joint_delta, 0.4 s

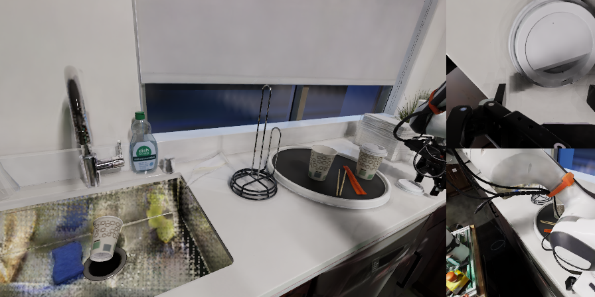R joints -15 41 -31 -100 29 134 61, 486 -448 10, 0 0 -100, 85 -52 0, 85. Camera 112 534 421, 85 -34 -40, -34 -94 7

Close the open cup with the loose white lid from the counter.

R501502497509497489520501
